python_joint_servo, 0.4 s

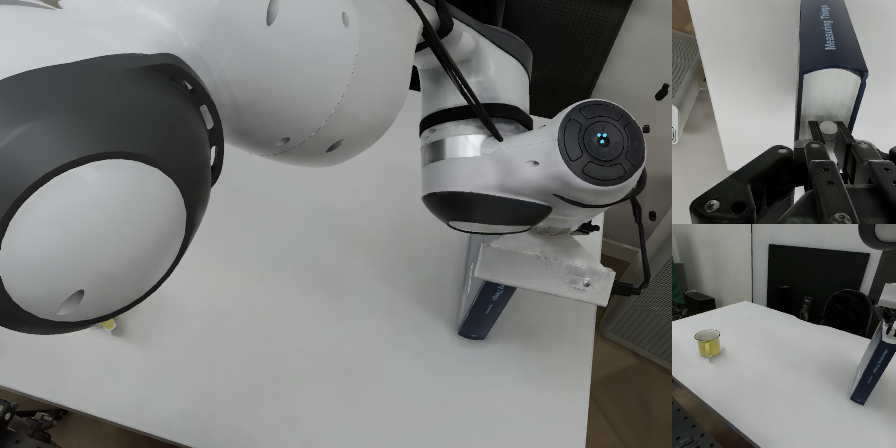R joints -8 25 -26 -116 55 149 -79, 574 -343 253, 42 3 -91, -7 100 0, 15. Camera 53 -264 931, 54 18 -82, 31 -95 0
arm.servo_j([-0.140, 0.442, -0.451, -2.019, 0.954, 2.600, -1.372])
arm.gripper.move(0.015)

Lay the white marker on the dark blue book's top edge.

arm.servo_j([-0.140, 0.446, -0.451, -2.017, 0.954, 2.600, -1.375])
arm.gripper.move(0.029)
